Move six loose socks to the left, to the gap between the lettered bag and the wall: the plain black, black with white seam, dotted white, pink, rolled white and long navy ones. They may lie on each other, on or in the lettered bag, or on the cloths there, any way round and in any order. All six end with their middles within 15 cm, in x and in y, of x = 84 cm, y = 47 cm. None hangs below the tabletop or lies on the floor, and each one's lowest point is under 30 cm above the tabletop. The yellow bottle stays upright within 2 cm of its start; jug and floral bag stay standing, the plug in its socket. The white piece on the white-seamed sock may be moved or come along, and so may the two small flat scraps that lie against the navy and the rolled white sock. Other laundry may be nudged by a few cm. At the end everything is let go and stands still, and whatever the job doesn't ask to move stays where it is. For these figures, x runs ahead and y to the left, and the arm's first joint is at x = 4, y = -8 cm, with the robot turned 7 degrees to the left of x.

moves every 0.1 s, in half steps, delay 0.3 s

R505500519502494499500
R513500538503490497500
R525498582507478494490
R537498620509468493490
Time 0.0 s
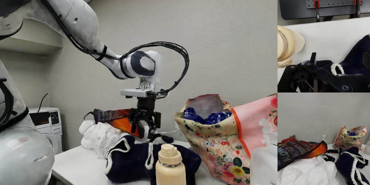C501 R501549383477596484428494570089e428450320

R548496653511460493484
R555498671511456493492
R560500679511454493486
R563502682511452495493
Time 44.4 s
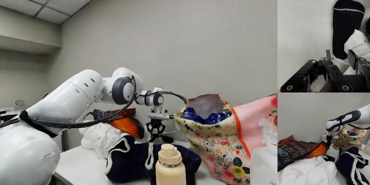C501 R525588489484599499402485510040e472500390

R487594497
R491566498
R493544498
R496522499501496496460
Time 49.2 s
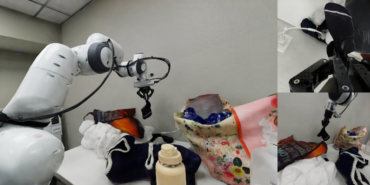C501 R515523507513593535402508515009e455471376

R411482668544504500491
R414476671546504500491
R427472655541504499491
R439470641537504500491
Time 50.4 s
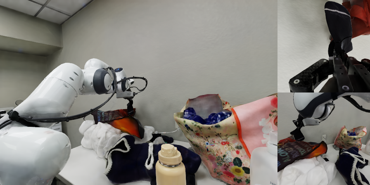C501 R482524555516570570402505519009e447489395

R507468517507502502491
R506468513506502500491
R503470510
R501476504
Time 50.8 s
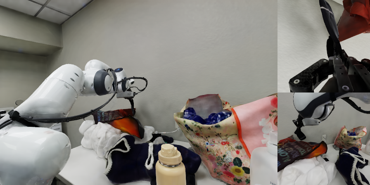C501 R483523556517569571402504520009e447490396

R500486500
R499494496
hold
R497504497
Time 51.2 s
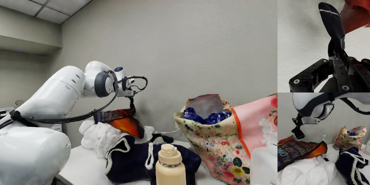C501 R483520558517567573402503521009e447492397

R497504497
R498502499
R499502498
hold
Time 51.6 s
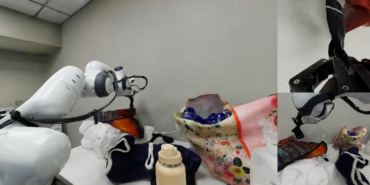C501 R483519558517567572402503521009e447492397

hold
hold
hold
hold
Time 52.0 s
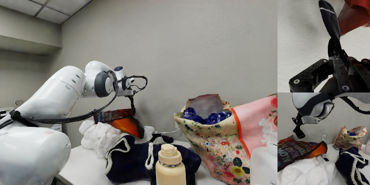C501 R483519558517567572402503520009e447492397

hold
hold
hold
hold
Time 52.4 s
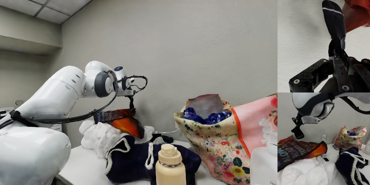C501 R483519558517567572402503520009e447492397

hold
hold
hold
hold
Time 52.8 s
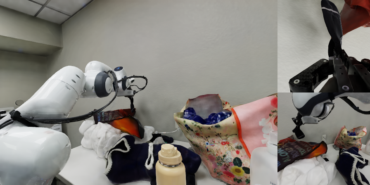C501 R483520558517567572402503520009e447492397

hold
hold
hold
hold
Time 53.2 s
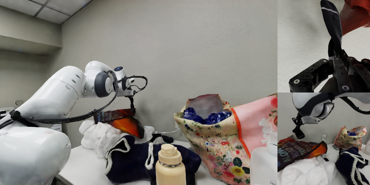C501 R483520558517567572402503520009e447492397

hold
hold
hold
hold
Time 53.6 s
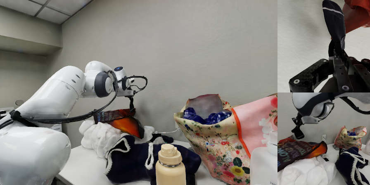C501 R483520558517567572402503520009e447492397

hold
hold
hold
hold
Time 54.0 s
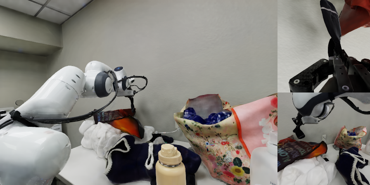C501 R483520558517567572402503521009e447492397

hold
hold
hold
hold
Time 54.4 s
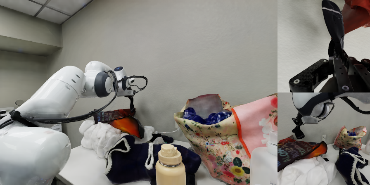C501 R483520558517567572402503521009e447492397

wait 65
R500520506
R497540511
R494582524502500501491
R494616537
R493636533499500502491
R493638527497500503491
